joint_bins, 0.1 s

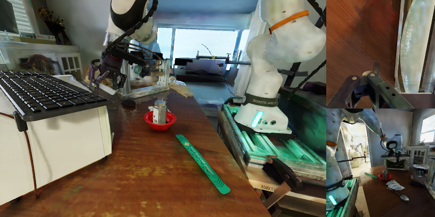R joints 24 24 -7 -115 29 150 25, 633 213 151, 19 28 -94, 50 80 33, 65. Camera 296 646 322, 19 -89 -40, -97 -24 6

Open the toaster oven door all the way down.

121 128 134 124 142 133 113 183
